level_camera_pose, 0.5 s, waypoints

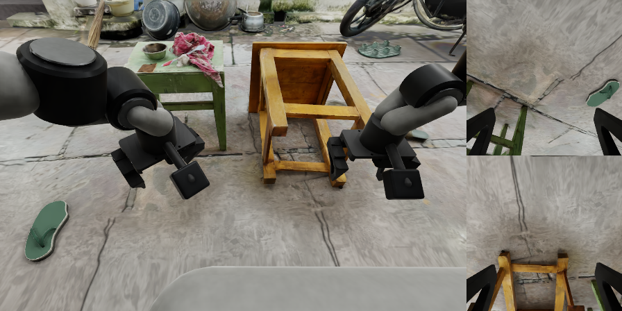R 245 354 288, 1 100 3, -100 1 1, 89. L -129 332 282, -13 98 15, -76 0 -65, 89. Base. Camera 845, 0 72 69, 100 0 0
R561588322501600503400501501089 L468583320487598515424500435089 B500500500

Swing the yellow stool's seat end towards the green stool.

B519516481
